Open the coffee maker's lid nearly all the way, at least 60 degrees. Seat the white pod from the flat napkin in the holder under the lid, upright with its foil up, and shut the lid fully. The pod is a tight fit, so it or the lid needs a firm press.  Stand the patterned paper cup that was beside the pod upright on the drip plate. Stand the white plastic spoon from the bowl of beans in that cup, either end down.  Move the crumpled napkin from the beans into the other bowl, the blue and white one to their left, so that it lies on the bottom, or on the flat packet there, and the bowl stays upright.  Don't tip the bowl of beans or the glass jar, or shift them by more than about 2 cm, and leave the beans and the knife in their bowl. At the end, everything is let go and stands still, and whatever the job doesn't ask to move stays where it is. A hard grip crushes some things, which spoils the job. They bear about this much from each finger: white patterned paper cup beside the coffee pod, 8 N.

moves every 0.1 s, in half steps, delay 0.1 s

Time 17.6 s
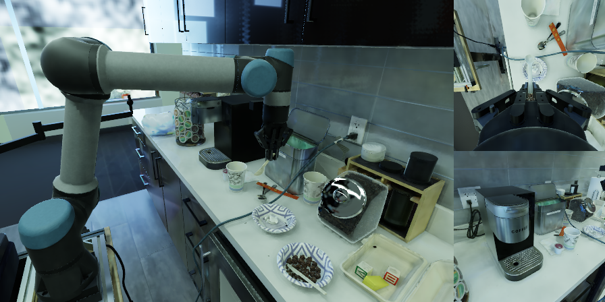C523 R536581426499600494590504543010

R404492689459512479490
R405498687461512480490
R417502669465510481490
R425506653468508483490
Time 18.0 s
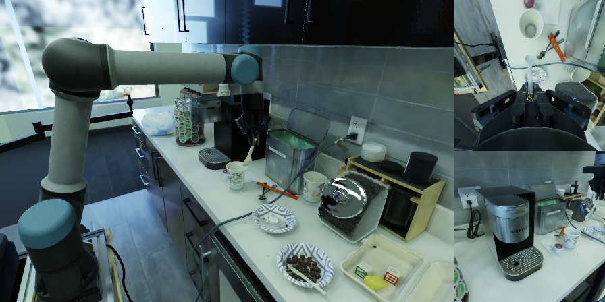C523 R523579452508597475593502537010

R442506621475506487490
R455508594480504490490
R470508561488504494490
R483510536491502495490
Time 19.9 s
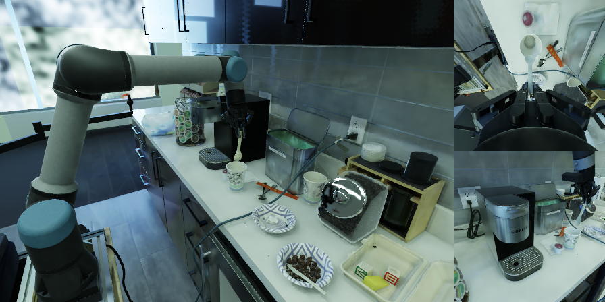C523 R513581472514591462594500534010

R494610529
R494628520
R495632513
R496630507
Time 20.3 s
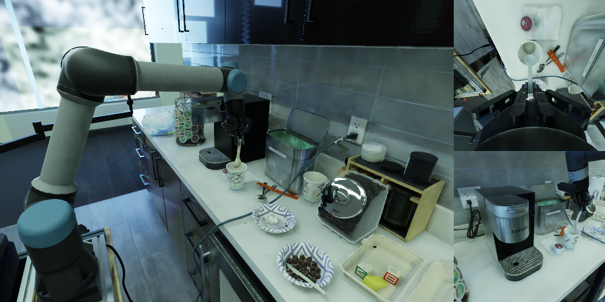C523 R513592476514591462594500534010

R495612504
R496596503
R496580503
R496568503
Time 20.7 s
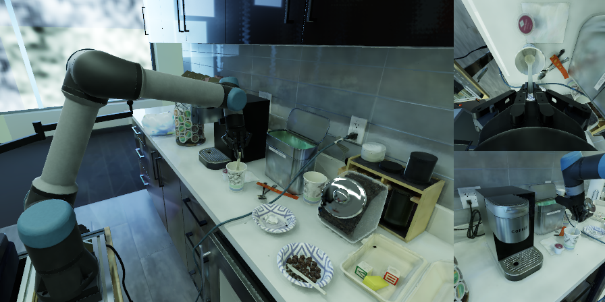C523 R513604477514591462594500534010

R497548501
R497532501
R497520501
R497512501
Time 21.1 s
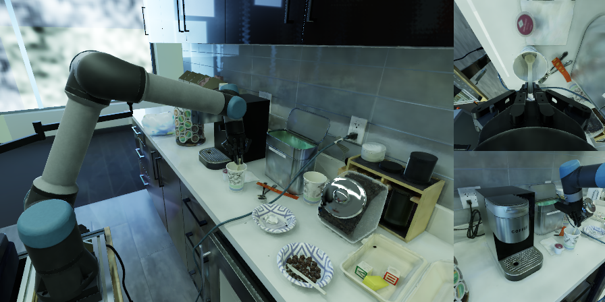C523 R513612477514591462594500534010

R497506501
hold
hold
hold
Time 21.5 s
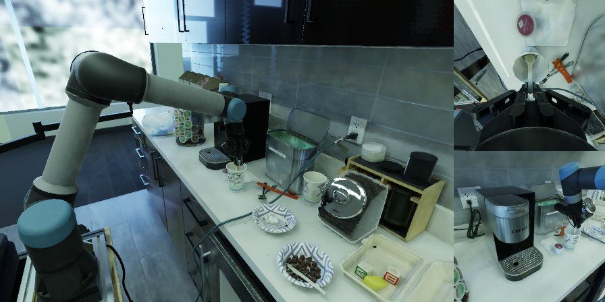C523 R512613477514591462594500534010

hold
R500498500500500500524
R500496500500500500524
R500496500500500500524
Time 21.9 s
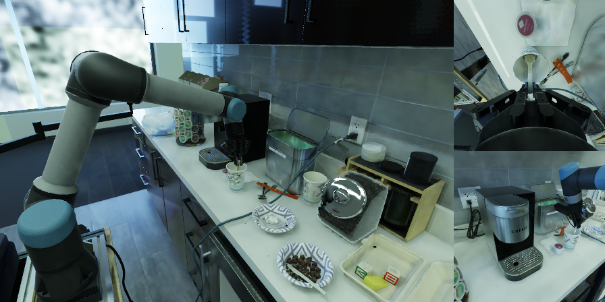C523 R512613477514591462594500534010

R500496500500500500524
R500496500500500500521
R502498501502500501507
hold
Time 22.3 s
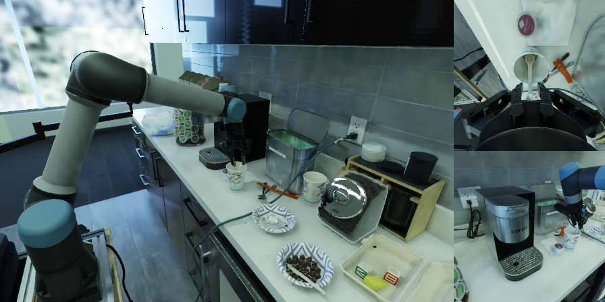C523 R512613477514591461594500534034

hold
R497476494
R492456489
R477446484517512498540
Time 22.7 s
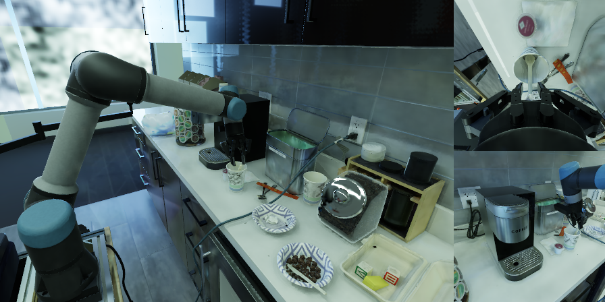C523 R512612477513592462594501534035

R464442479535526498540
R453460478556540496540
R445478476573552495540
R442494477584558494540
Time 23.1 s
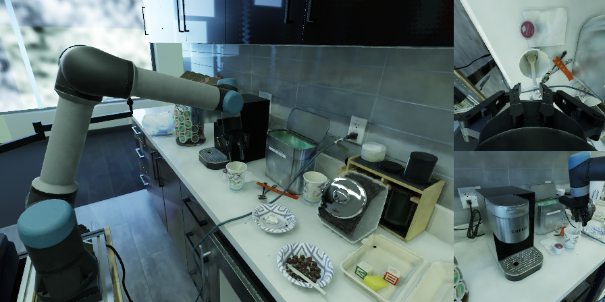C523 R508606475511596473597496525050

R440502477590562495527
R439506479593564494513
R439508479593564494510
R440510480593564494506
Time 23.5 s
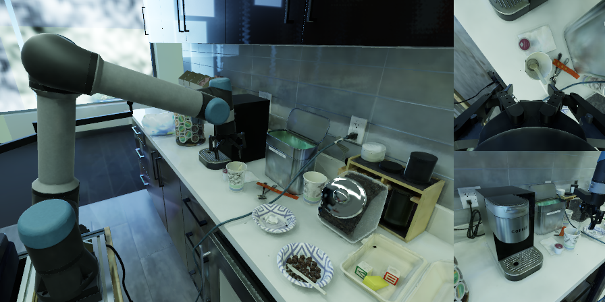C523 R501606473511599506599490497081

R441510478593564494500
R450524483594562488500
R458538485592562480500
R477558492586558468500
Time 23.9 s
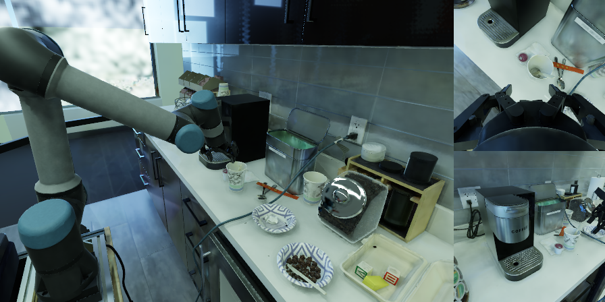C523 R495608471520589540594494467084

R483552493567544472500
R494562499561542466500
R494556499547532470500
R499566502547534466500
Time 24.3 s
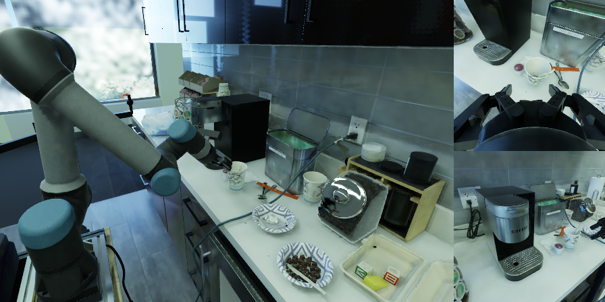C523 R494614471540570558584496446084

R497556501537528472500
R504566502542532468500
R499554502536526474500
R501560503537528472500
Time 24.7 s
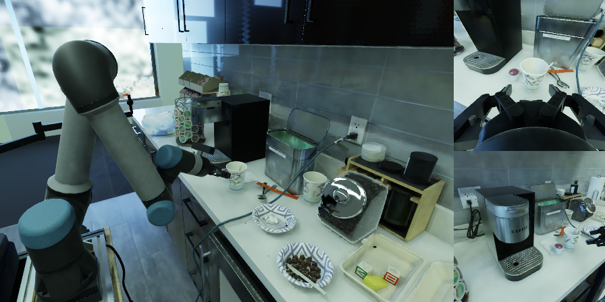C523 R495621471557553563576495435084

R501564503541530469500
R499558502536528474500
R500552500533524476500
R498538499522516484500
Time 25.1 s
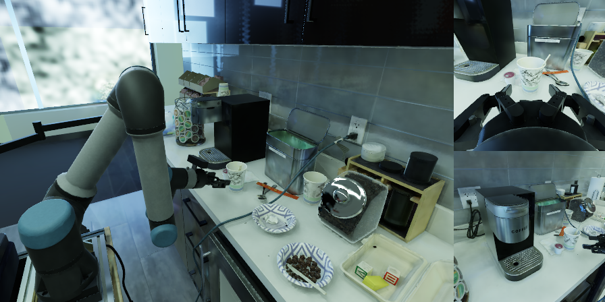C523 R496628472570535562567498426084

R496526498514510490500
R496516498507506495500
R496510498
R497506501
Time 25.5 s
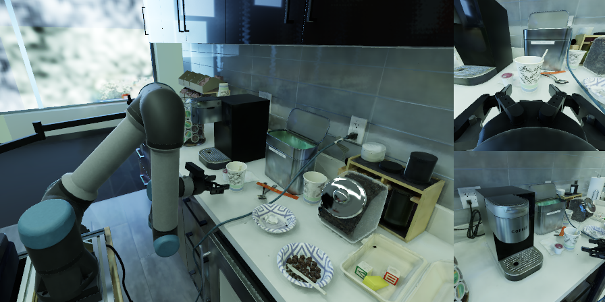C523 R496631472575526561563500423084

R497504501
R497504501
hold
hold
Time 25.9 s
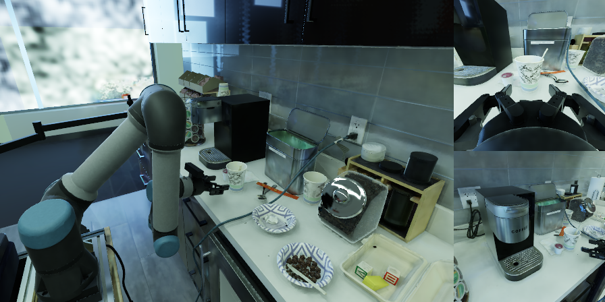C523 R495632472575526560563500422084

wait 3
R514504507500494500500
R527508517500488500500
R545514530500482500500
R558518539500478500500
R562516546500482500500
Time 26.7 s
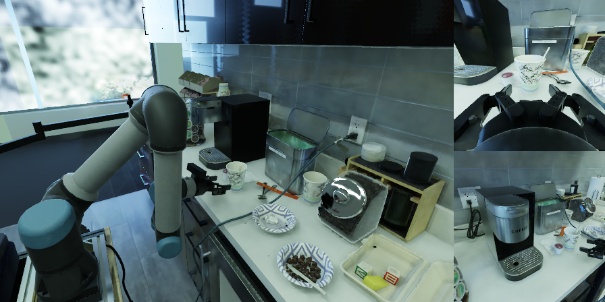C523 R498633474573526564566500425084

R563512548500486500500
R560506549500490500500
R557504550
R552502547
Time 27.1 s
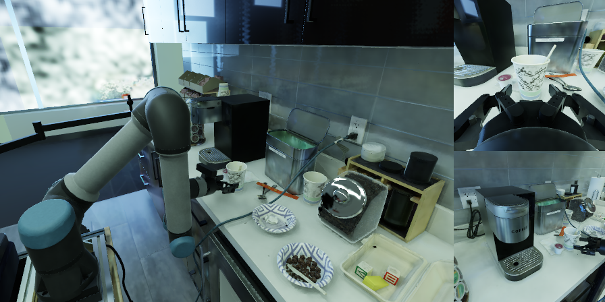C523 R505634479568526568571500429084

R547502545
R533500533
R523500521
R512500511
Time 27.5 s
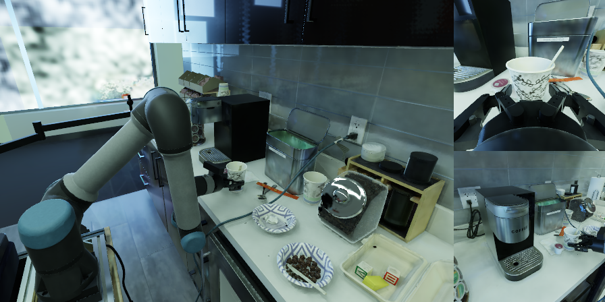C523 R510634484567526569572500430084

R506500505
R504500502
hold
R502500501500502500493
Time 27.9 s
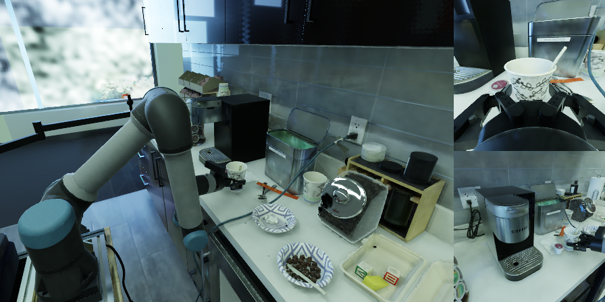C523 R512634485567526569572500430084

R502500501500502500493
R500488500500500500493
R500476500
R500460500
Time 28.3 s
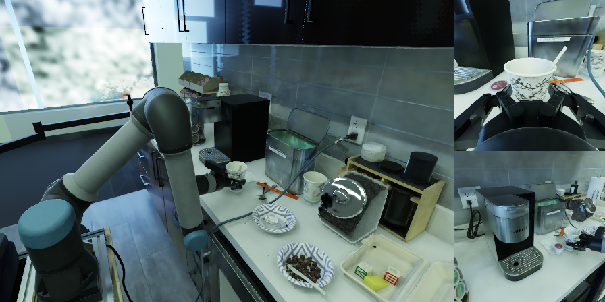C523 R512634486568526569571500430079

R500446500
R500416500
R498390499
R482386531
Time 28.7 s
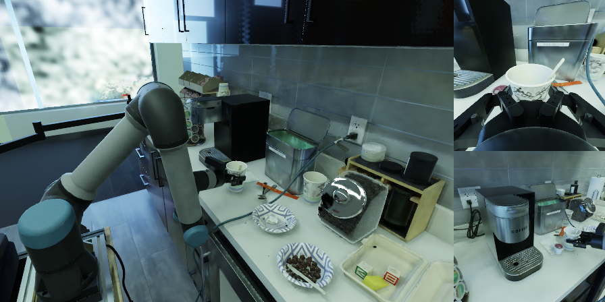C523 R512629486567526569571500430077

R463390562500502500500
R436418606
R414446643501504498500
R401466667
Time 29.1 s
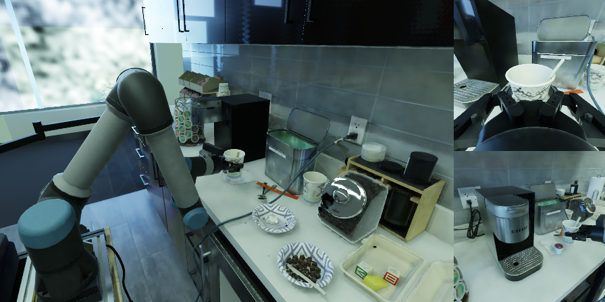C523 R508617492568527568571500430077

R393478683501504498500
R391486687
R393492688500504500500
R406498676
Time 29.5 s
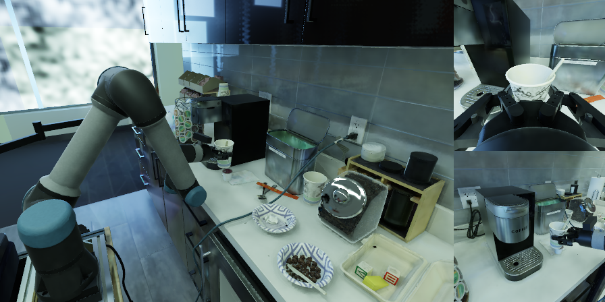C523 R498614511569526568570500429077

R418502665
R437506652
R449510645
R462516620
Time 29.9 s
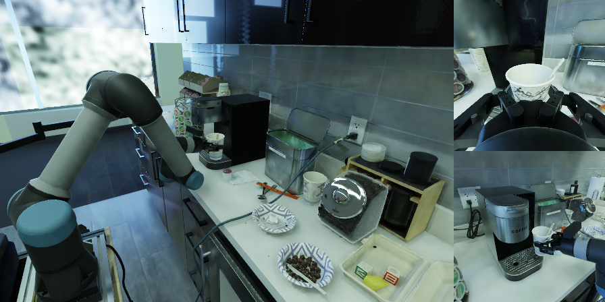C523 R487614534570527567569500428077

R471522598
R482530565
R489538542
R495542522
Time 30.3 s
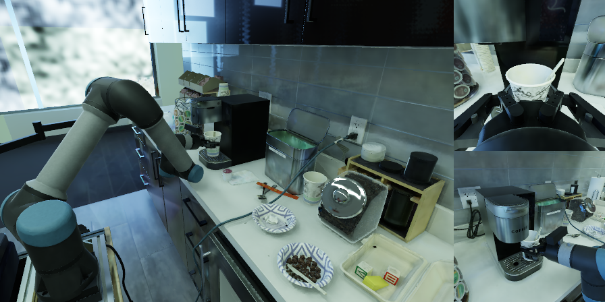C523 R483617547570526566569500428077

R497544510
R500532504
R499522502
R500512500
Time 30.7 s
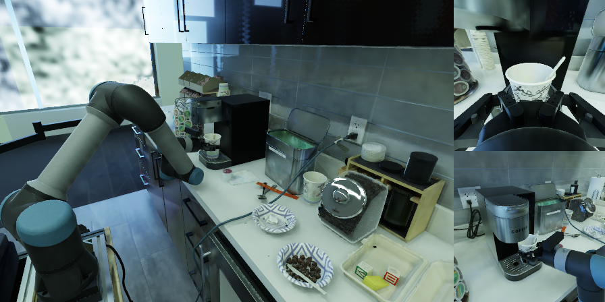C523 R482622549570527566569500428077

R500506500
hold
hold
hold
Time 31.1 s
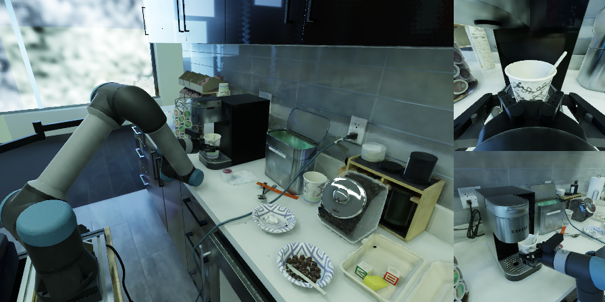C523 R482623549570527566569500428077

R500498500500500500507
R500498500500500500507
R500498500500500500507
R500498500500500500507
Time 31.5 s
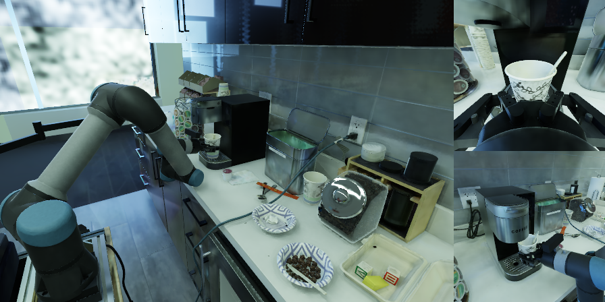C523 R482623549570526567569500428079

hold
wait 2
R487498486
R473498474
R453498455
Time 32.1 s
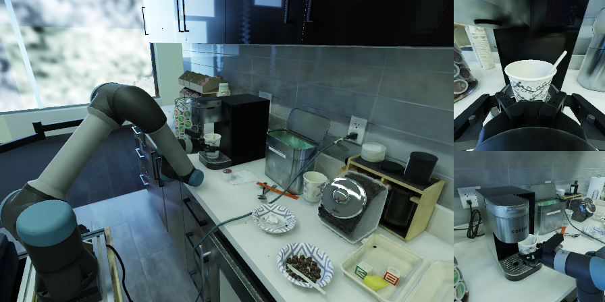C523 R482623548570527566569500428084

R437496443
R413490421
R393486406500502500500
R386444425497510505491
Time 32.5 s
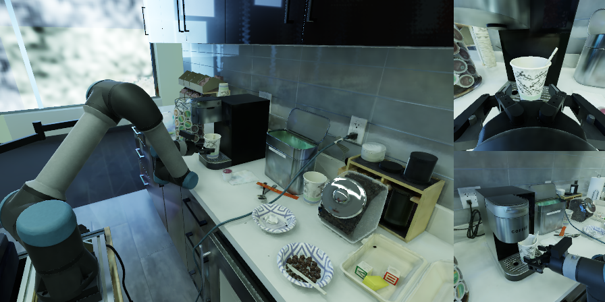C523 R475623542570527566569500428084

R383406448493518510491
R392366482491526513491
R400340506487530516490
R412328522486532518495
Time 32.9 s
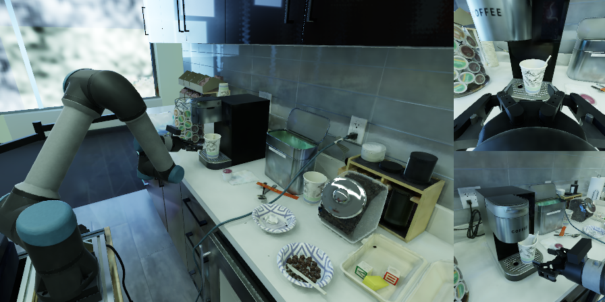C523 R462614536573531561564500424077

R424322528486532518500
R453334530488526514500
R481346528491522513500
R501376523493516510500
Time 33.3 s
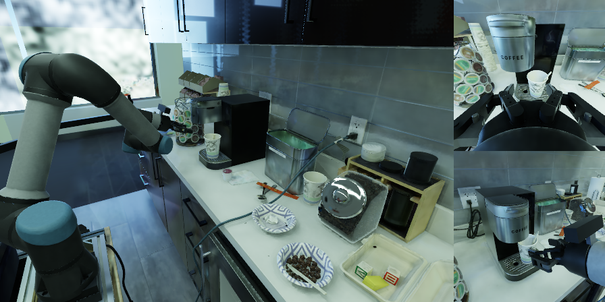C523 R453595539577540550554500416074

R513402518496510507500
R512434511498506504500
R508458506
R505476503
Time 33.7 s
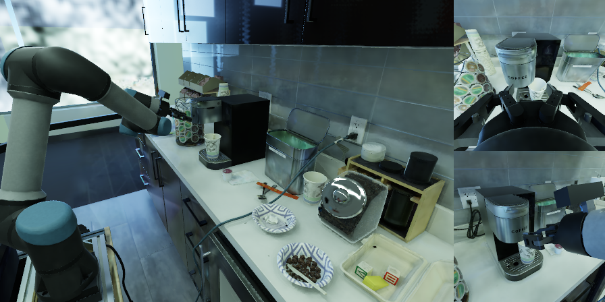C523 R453583542578544545550500413074

R504484500
R503490499
R503492499
R503496499
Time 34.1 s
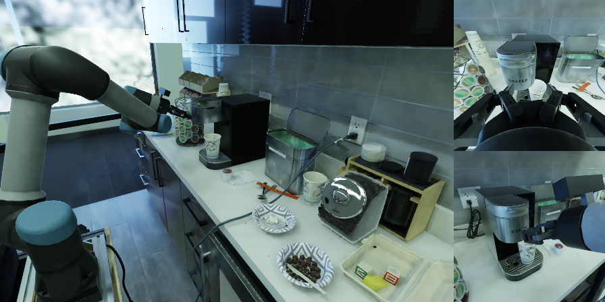C523 R454580542578544544550500413074

hold
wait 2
R512496504
R523490508
R532484512
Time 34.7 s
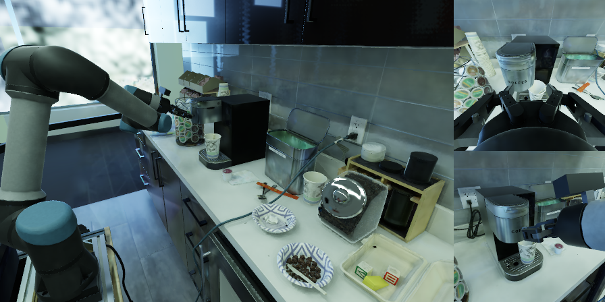C523 R454580542578544544549500413074

R537482515
R535480516
R528478515
R522478514
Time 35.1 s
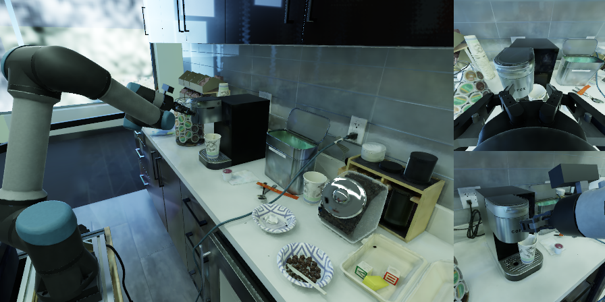C523 R459576543579543544549500413074

R519478512
R515476510
R513474509
R513464509495500504500
